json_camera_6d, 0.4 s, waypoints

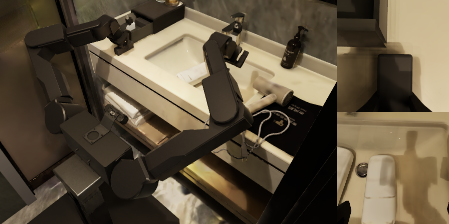R 251 -216 1099, 41 15 90, 78 45 -44, 99. L -213 -324 1350, 29 40 87, 74 49 -47, 23. Base. Camera 760, 0 -70 -71
{"right": {"position": [0.251, -0.216, 1.099], "rotation": [0.470, -0.880, -0.066, 0.779, 0.450, -0.437], "gripper": 0.099}, "left": {"position": [-0.213, -0.324, 1.350], "rotation": [0.608, -0.779, 0.152, 0.740, 0.486, -0.466], "gripper": 0.023}, "base": [0.000, 0.000, 0.000]}

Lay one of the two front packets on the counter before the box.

{"right": {"position": [0.251, -0.216, 1.099], "rotation": [0.470, -0.880, -0.066, 0.779, 0.449, -0.437], "gripper": 0.100}, "left": {"position": [-0.213, -0.322, 1.351], "rotation": [0.612, -0.775, 0.154, 0.737, 0.489, -0.467], "gripper": 0.046}, "base": [0.000, 0.000, -0.001]}
